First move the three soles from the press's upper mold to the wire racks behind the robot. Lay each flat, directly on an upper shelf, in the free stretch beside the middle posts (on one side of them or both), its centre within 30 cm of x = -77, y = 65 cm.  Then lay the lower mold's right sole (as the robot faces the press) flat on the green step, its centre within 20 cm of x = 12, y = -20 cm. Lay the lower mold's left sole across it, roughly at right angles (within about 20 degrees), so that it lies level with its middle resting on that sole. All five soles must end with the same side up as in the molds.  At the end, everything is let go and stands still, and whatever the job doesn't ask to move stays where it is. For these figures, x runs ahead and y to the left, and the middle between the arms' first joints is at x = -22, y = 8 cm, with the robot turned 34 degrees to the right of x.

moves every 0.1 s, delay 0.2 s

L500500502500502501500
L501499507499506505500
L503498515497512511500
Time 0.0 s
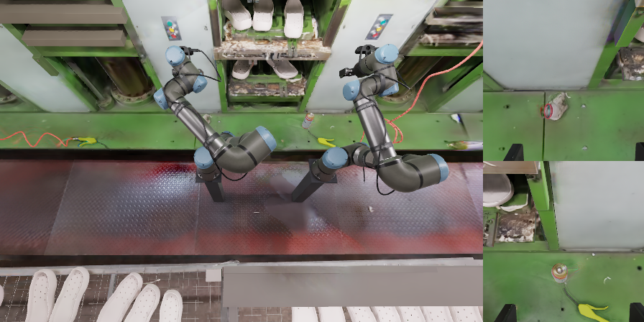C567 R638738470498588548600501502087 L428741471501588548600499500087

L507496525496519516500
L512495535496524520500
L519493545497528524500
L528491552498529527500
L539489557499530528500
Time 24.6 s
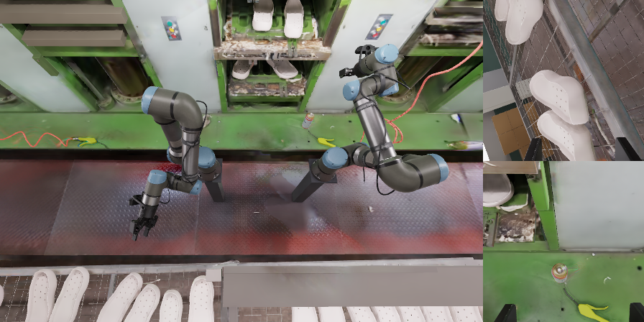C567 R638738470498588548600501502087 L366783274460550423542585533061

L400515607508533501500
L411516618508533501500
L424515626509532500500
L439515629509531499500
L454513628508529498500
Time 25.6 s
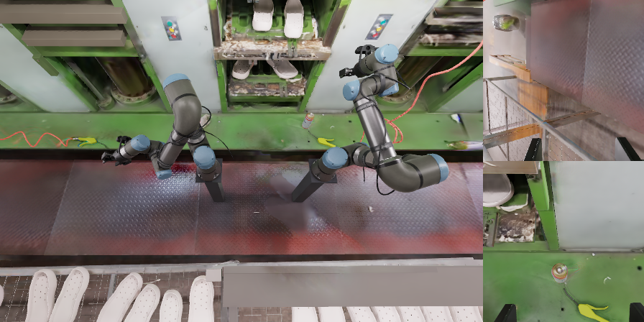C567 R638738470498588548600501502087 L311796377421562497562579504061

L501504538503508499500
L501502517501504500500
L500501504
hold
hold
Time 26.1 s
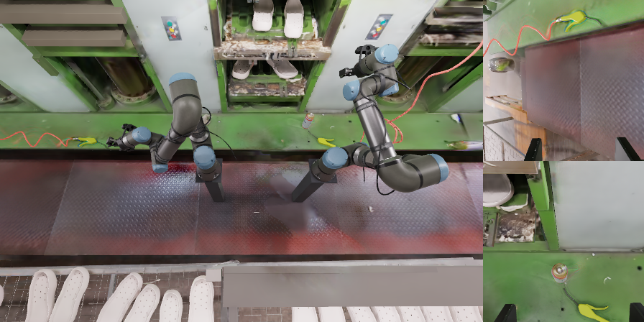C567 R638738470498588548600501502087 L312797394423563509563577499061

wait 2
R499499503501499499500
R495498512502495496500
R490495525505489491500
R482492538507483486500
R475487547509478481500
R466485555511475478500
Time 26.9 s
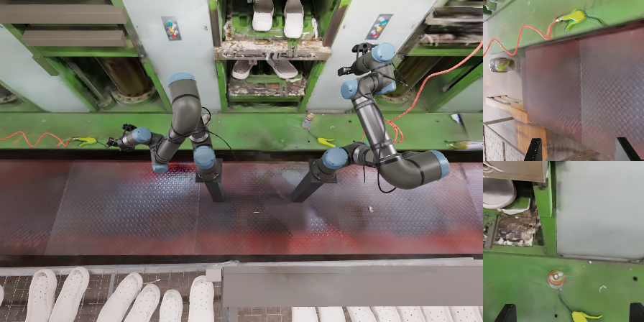C567 R635737477501586552599491513087 L312797393423563509563577499061

R457483559512473475500
R448481560514472473500
R439479557514471471500
R433479552514472471500
R428480546514474471500
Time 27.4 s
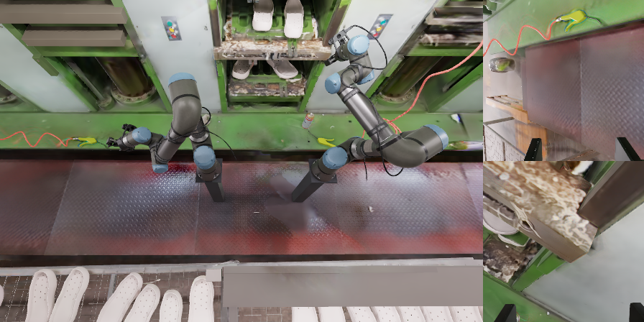C567 R616729503508573568574450545087 L312797393423563509563577499061

R426481538514477472500
R427482529513479473500
R430483521512482475500
R438486514511485478500
R448489508509489483500
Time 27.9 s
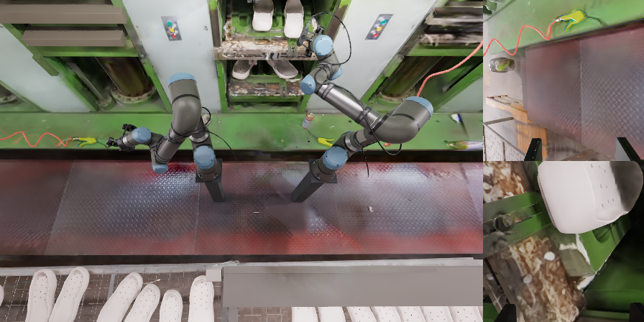C567 R584721520508554584526418551087 L312797393423563509563577499061

R460492504507492487500
R475495501504495492500
R489498500502497496500
R497499500
hold
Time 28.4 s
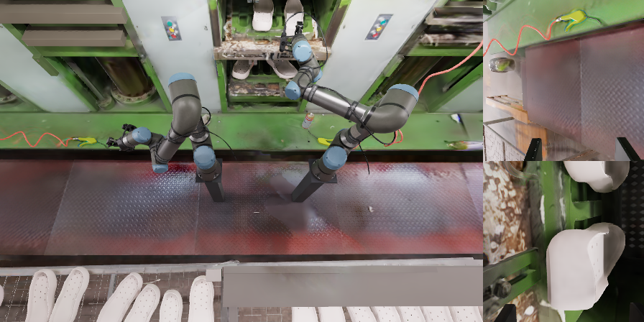C567 R568718523507544589503410544087 L312797393423563509563577499061

hold
hold
hold
R500502506500500500474
R501505511500500500474
R501505510500501500475
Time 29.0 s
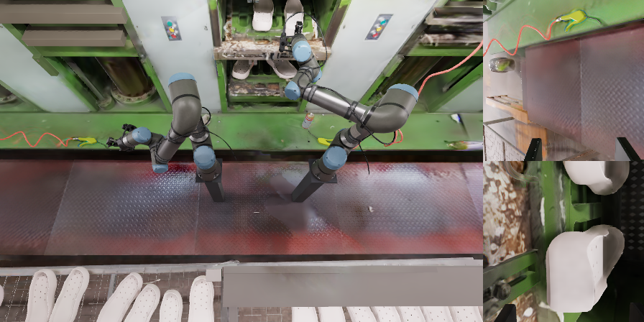C567 R568718523506544589503410544087 L312797393423563509563577499061

R501505509500501500490
R501505511
R502505510
R502504510
R501505511
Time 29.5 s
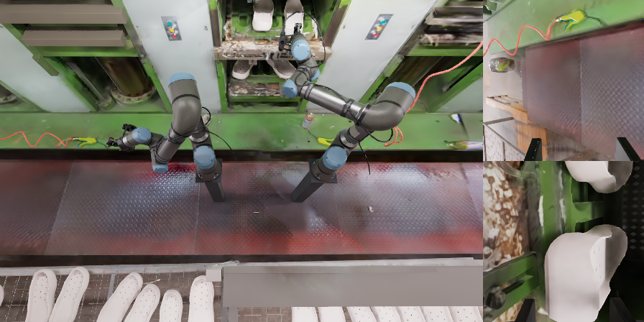C567 R568721528507544589503410544061 L312797393423563509563577499061

R501505510
R501505510
R501505511
R501504510
R501504510
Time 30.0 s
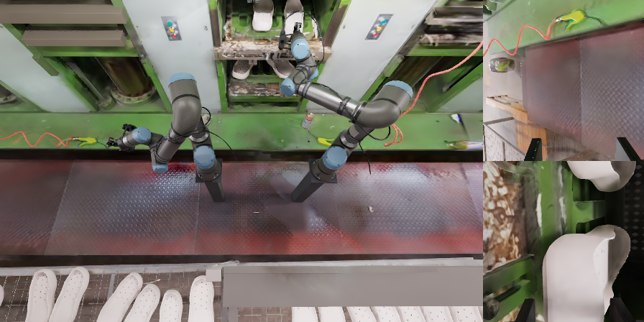C567 R569723532507544589503410544061 L312797393423563509563577499061

R501504510
R501505510
R500502505
hold
R500499500500500500460
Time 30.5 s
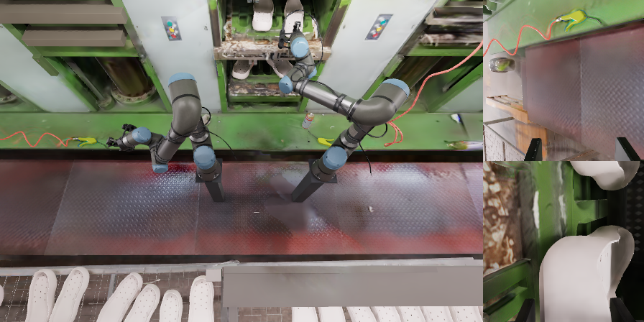C567 R569725536507544589503410544061 L312797393423563509563577499061

R501500500500500500460
R501500500500500500460
R501500500500500500460
R500500500500500500460
R500500500500500500460
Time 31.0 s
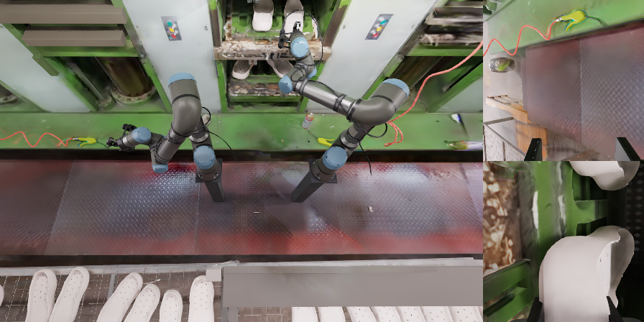C567 R569725536507544589503410544047 L312797393423563509563577499061

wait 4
R500494500
R500488500
R500488500
R500487500
R500487500
R500482500
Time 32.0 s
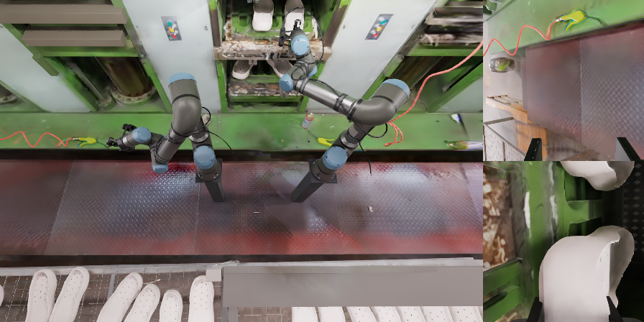C567 R569722536507544589503410544047 L312797393423563509563577499061

R500482500
R500482500
R500489500
R500495500
hold
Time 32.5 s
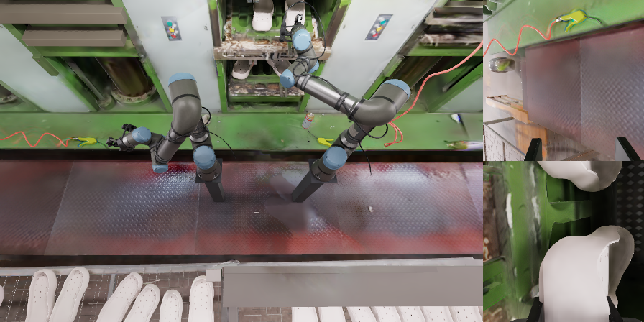C567 R569715536507544589503410544047 L312797393423563509563577499061

hold
R500498495500497501490
R497496480499490502490
R494492459500480503490
R491489437502470503490
R490486420506463502490
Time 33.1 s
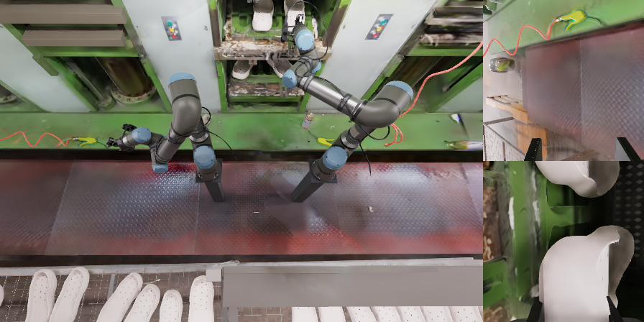C567 R568713530497545589500411545047 L312797393423563509563577499061

R491486409510460502490
R494486405513460502490
R497489409515464502490
R500491423515471501490
R500495449511482501490
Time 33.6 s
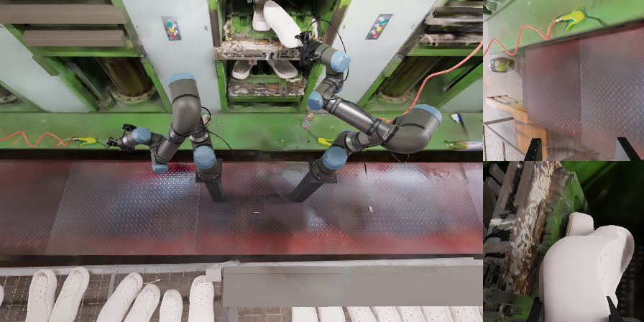C567 R564707491444531577481405525047 L312797393423563509563577499061

R500498477505492501490
R499500494
hold
hold
hold
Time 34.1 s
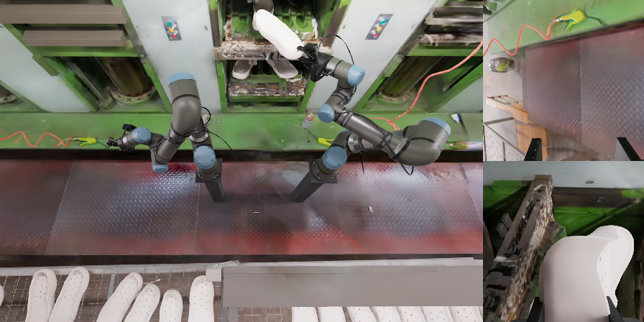C567 R564706478433523570479403512046 L312797393423563509563577499061

R494512499499497497490
R479541493498491490490
R460583483495482480490
R448623467492474471490
R449650448489466466490
R470603460492476478490
R481607448490473479490
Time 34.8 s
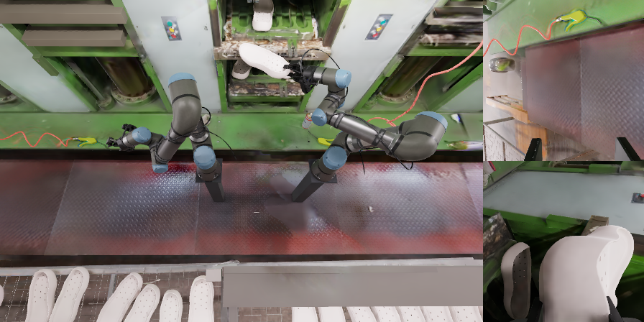C567 R548744469427551545447416510046 L312797393423563509563577499061

R492616432487469478490
R494604438489472480490
R506590435487473484490
R517584430486473486490
R528601410481467483490
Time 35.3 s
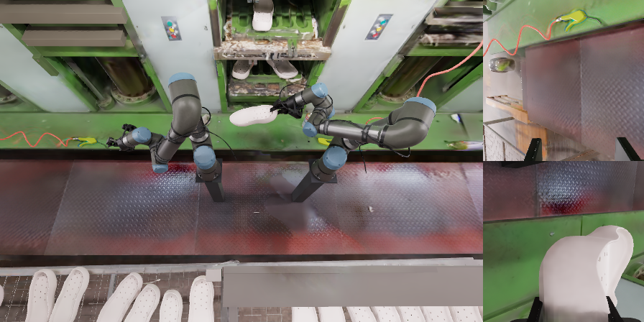C567 R543787445435576507424435496046 L312797393423563509563577499061

R529569427484475488490
R521540454489484493490
R510517479495493497490
R502504495
hold
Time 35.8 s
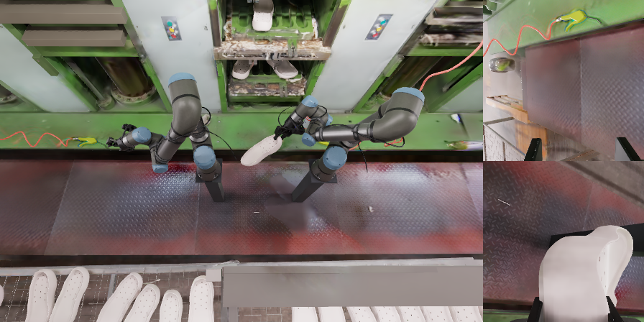C567 R552818416454583468418446480046 L312797393423563509563577499061

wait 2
R497499498500499501490
R489498491501496502490
R476495480502492504490
R465492466502488506490
R457488454502485509490
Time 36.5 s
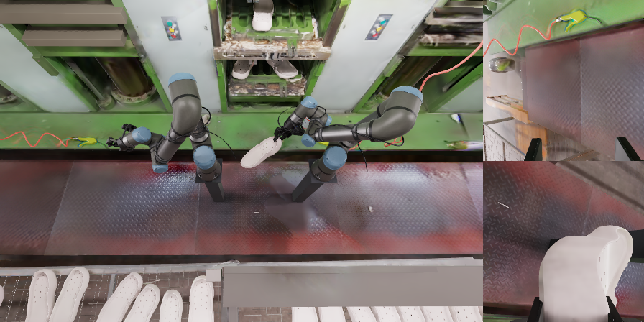C567 R549817413453582467420445476046 L312797393423563509563577499061

R453485440501483511490
R452482425501480512490
R457481412499478513490
R465479401498476513490
R475477394496476514490
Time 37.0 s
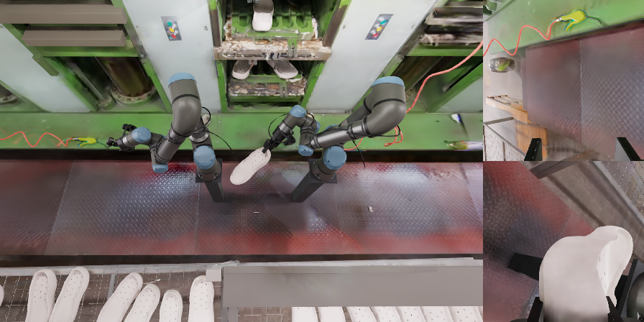C567 R528810385451575456440434455046 L312797393423563509563577499061

R488475389495476513490
R501475391493477512490
R513476396492477510490
R521478405492479509490
R526480417492481508490
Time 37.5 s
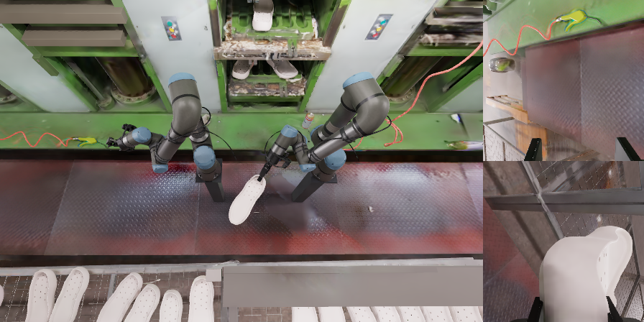C567 R522799337458561433474421445046 L312797393423563509563577499061

R527483432493485506490
R524488451494488504490
R516492470496493502490
R507497488498497501490
R502499497
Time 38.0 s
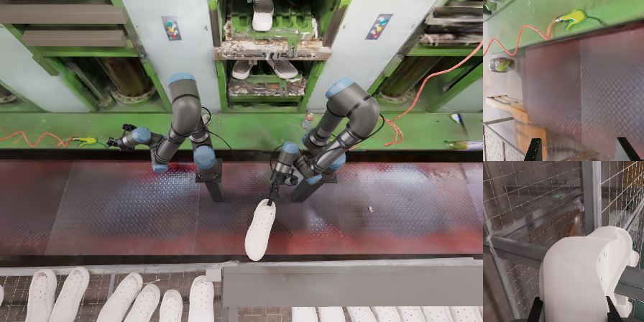C567 R532792308470550419494414450046 L312797393423563509563577499061

hold
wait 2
R497499491500499500490
R490497467499496499490
R482495432498493498490
R480496398497490497490
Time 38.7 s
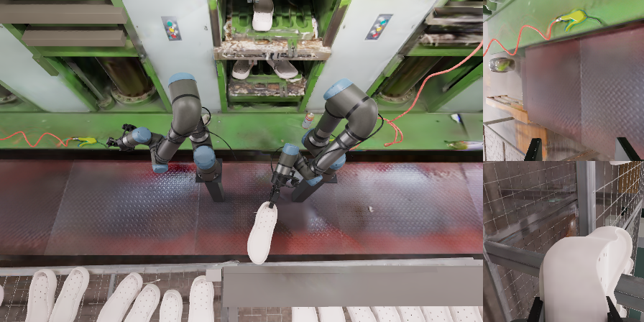C567 R531792304472549418495413450046 L312797393423563509563577499061

R487500373497488496490
R498506360497487495490
R512513359497487495490
R523517371497488496490
R528517396497490496490
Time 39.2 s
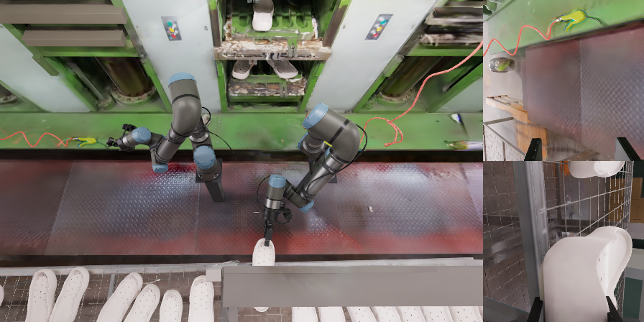C567 R526792250490546412498411454046 L312797393423563509563577499061

R521512434498494497490
R510506470499497499490
R503501492
hold
hold
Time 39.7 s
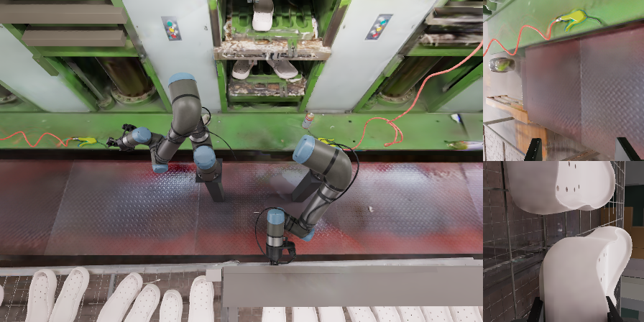C567 R534797221500544410500410456046 L312797393423563509563577499061

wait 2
R500506501
R501518503499500499490
R501523504
R501517504
R500506502
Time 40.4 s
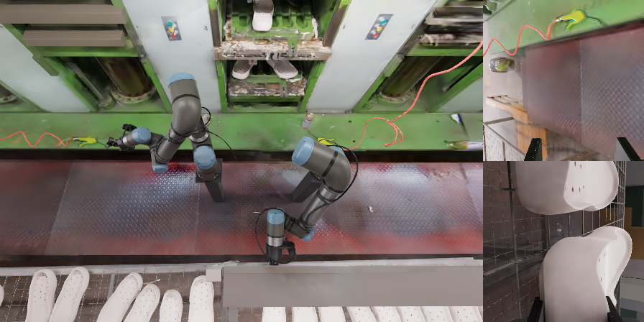C567 R534802222500543410499410457046 L312797393423563509563577499061

R500502501
hold
hold
R500501501500500499515
R500501501500500499515
R500500501500500500515
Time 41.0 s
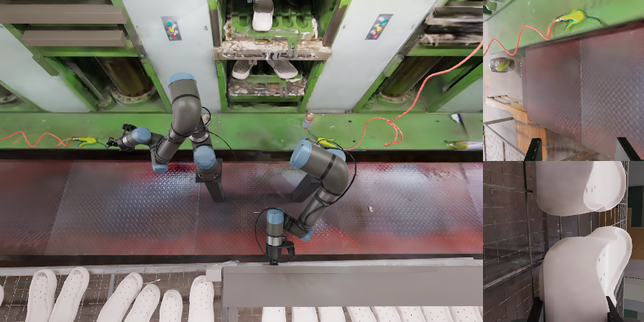C567 R534803222500543410499410457046 L312797393423563509563577499061

R500500500500500500512
hold
hold
hold
hold
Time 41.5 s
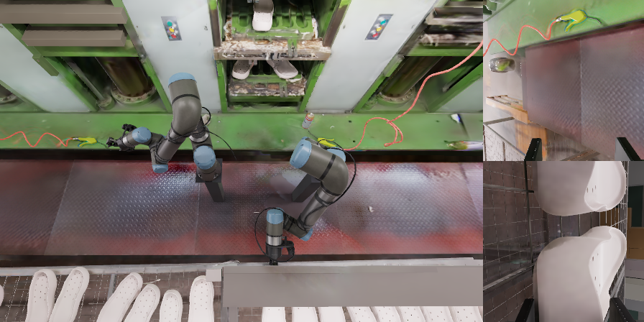C567 R534803222501543410499410457061 L312797393423563509563577499061

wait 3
R500497506
R500495511
R499493516
R499493516
R499494514
R500491510
R500488506
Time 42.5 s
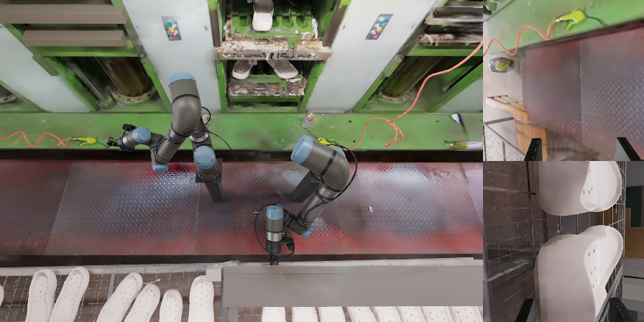C567 R534800228501543410499410457061 L312797393423563509563577499061

R500484505
R500484505
R500484505
R500484505
R500484505
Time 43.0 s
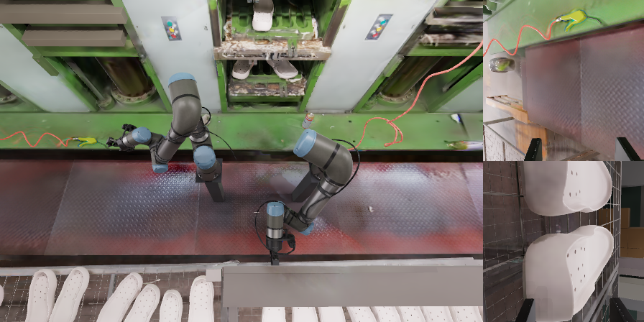C567 R534794230501543410499410457061 L312797393423563509563577499061

R500484505
R500490504
R500496502
hold
hold
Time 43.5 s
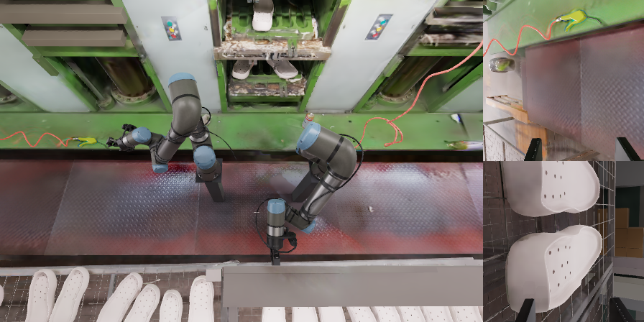C567 R534788231501543410499410457061 L312797393423563509563577499061

hold
R489497507501504500500
R459487525502513499500
R418472555503526498500
R383458592503538496500
R417468570502528497500
R411461596501534497500
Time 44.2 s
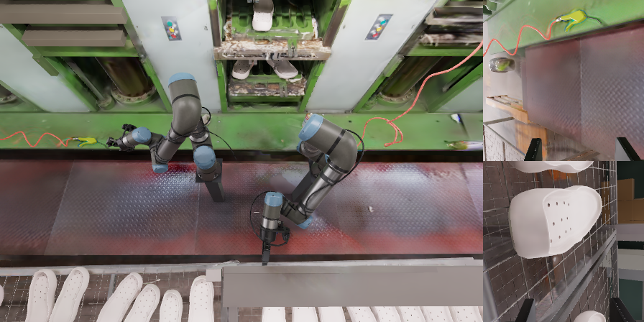C567 R511781248478546414485411456061 L312797393423563509563577499061

R406453633501542497500
R416456622501538497500
R434455639500540497500
R448450665499545498500
R456454649499540499500
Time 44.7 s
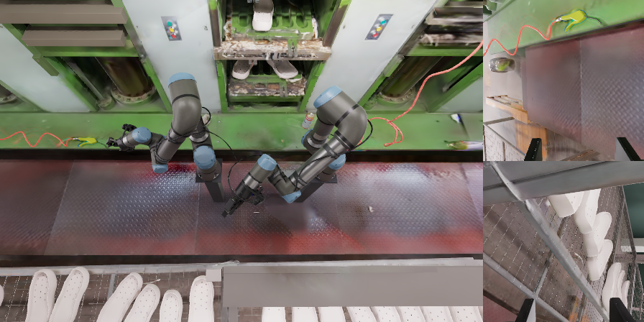C567 R476764296440550437460414469061 L312797393423563509563577499061

R481458646499537499500
R500459650499538499500
R501461634498533500500
R514468609499528501500
R519475589499523501500
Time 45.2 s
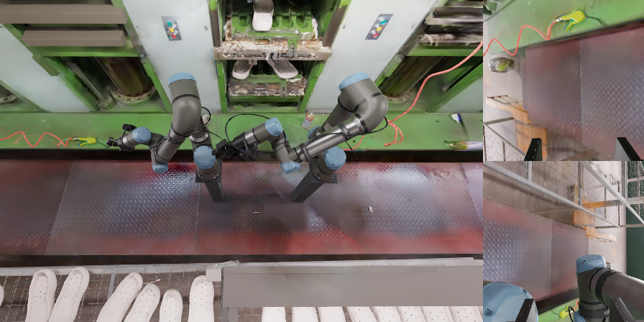C567 R467742372414550488449414503061 L312797393423563509563577499061

R522474591499524502500
R511488539499510501500
R503497509
hold
hold
